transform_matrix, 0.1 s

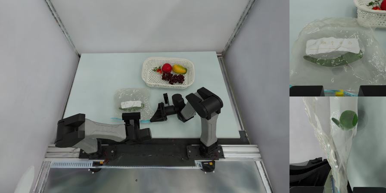R 173 -12 55, -11 98 -19, -1 -19 -98, 7. L 162 98 60, 87 6 -50, 6 -100 -2, 12. Camera -177 1 955, 50 3 -87, 0 -100 -3
right matrix: 0.994 -0.006 -0.112 0.173 0.108 -0.191 0.976 -0.012 -0.027 -0.982 -0.189 0.055; gripper: 0.007
left matrix: 0.496 0.058 0.866 0.162 0.009 -0.998 0.062 0.098 0.868 -0.022 -0.496 0.060; gripper: 0.012

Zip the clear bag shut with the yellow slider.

right matrix: 0.993 -0.007 -0.114 0.173 0.110 -0.190 0.975 -0.012 -0.028 -0.982 -0.188 0.055
left matrix: 0.504 0.043 0.863 0.159 0.008 -0.999 0.045 0.083 0.864 -0.016 -0.503 0.063; gripper: 0.003
